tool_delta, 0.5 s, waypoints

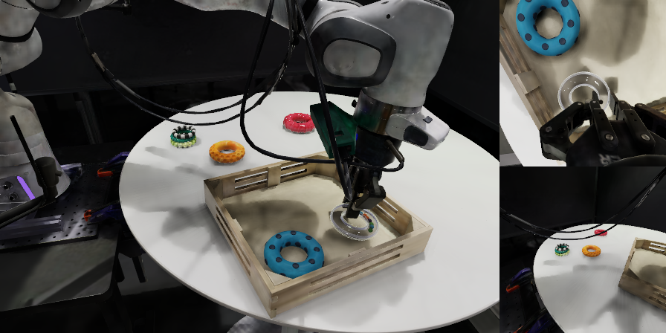R 188 393 478, -11 99 2, -3 -2 100, 23. Camera 434, 1 54 84, 100 -1 0

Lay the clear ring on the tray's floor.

R490497517503499499477
